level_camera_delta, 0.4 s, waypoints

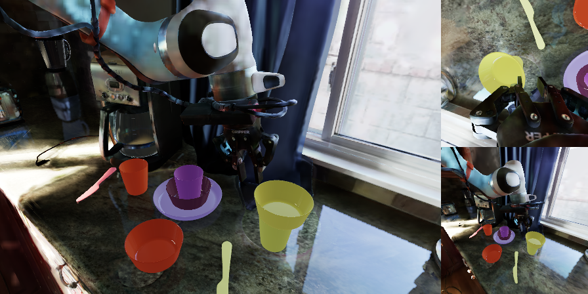R 67 315 470, 21 97 -12, -83 24 51, 35. Camera 481, 1 47 88, 100 -1 0

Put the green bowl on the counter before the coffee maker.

R509503505498497499499
